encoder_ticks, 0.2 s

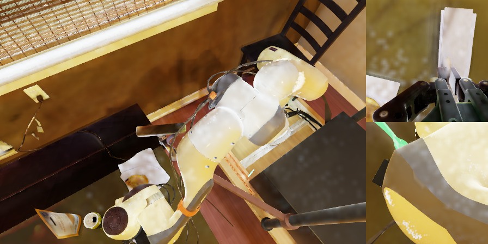R joints 103 55 -7 -75 9 130 66, 737 97 81, 1 1 -100, 89 46 1, 9. Camera 607 214 1040, -25 -38 -89, -83 56 0
3215,2678,1966,1195,2147,3529,2803,9

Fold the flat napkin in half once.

3210,2748,1968,1317,2150,3490,2817,0
